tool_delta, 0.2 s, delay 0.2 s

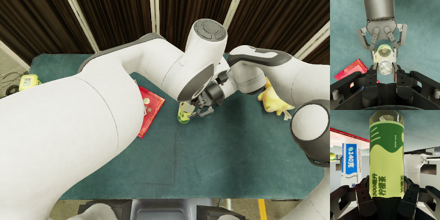R 95 752 293, -85 19 -49, 49 -1 -87, 55. L 94 633 293, 0 100 0, 40 0 -91, 26. Camera 864, 1 93 36, 100 -1 0

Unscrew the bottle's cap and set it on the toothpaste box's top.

R500500500500500500460 L499500499500500429474
